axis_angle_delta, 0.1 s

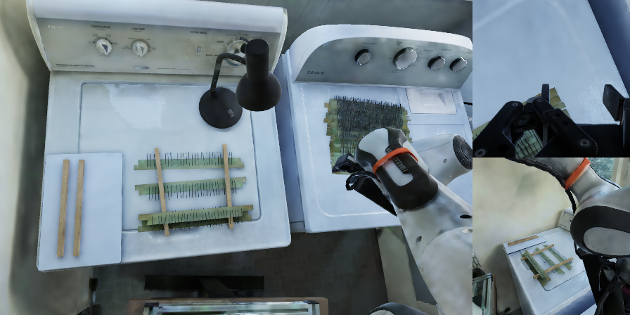R 465 -267 96, 5 13 -99, 43 89 14, 61. Camera 278 222 875, 26 -20 -95, 2 -98 21

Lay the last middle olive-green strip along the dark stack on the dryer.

position: -3.5 7.4 0.5; rotation: -0.09 0.01 1.00 28.1; gripper: 6.2
